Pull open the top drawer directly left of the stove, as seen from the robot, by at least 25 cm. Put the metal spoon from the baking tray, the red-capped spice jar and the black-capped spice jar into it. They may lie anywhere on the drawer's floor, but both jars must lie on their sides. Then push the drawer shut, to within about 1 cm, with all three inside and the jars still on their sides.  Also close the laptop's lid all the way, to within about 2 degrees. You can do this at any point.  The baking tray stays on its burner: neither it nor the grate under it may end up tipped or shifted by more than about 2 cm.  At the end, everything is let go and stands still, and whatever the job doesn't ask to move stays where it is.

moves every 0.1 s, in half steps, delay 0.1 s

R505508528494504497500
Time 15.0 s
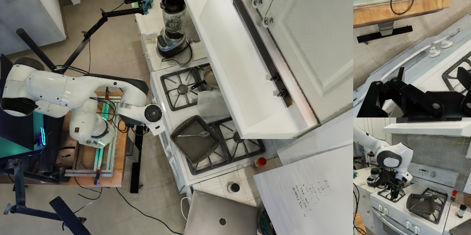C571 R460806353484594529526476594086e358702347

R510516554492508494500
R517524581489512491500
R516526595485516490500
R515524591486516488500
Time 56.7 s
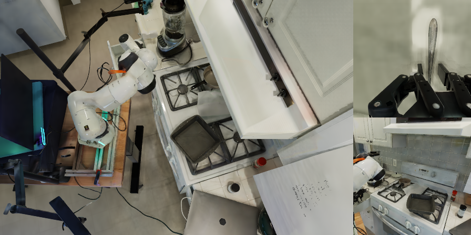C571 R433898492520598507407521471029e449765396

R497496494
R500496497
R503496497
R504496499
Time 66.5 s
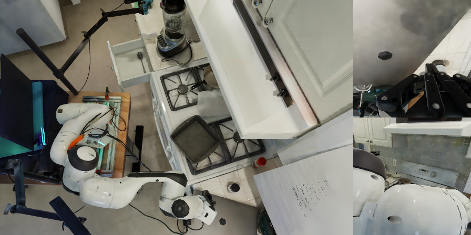C571 R545828247550587507485501599000e404743277

R554528409500510489500
R550528416499510490500
R546528426500508492500
R537522443499506493500
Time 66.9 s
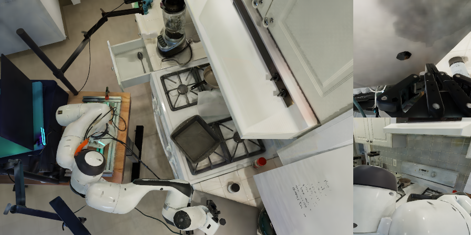C571 R550831236554584506490499600000e408751275

R532520450499506496500
R526518455497504497500
R522516457
R521516461496504498500
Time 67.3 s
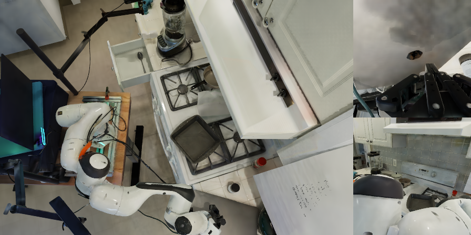C571 R553833231556582505493498600000e411756275

R516516462
R516518465
R516516465497502500500
R512516469
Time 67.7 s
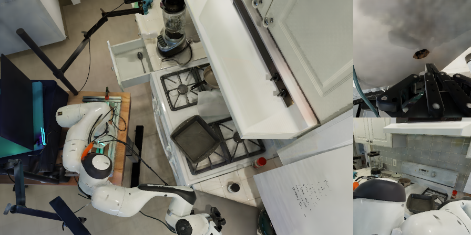C571 R555834228558582505494498600000e413758274

R509514475
R508514479e522504509
R506512483e522502509
R506510483
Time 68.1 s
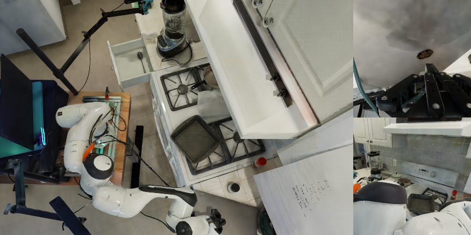C571 R555835226558581505495498600000e414760275

R506506486494502503500
R503502489
R499500493
R496498496
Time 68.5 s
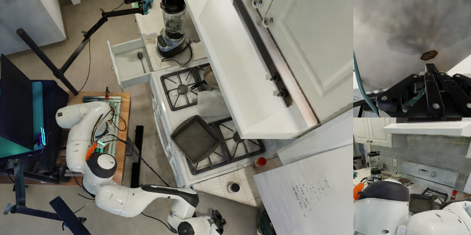C571 R557836225557582504495499600000e416760275

R496498498
R496496501
R497498503
R498500504
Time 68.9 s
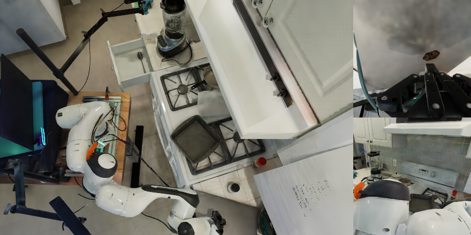C571 R556836224557582503495500600000e417760276

R498502504
R498502507
R498500504
hold
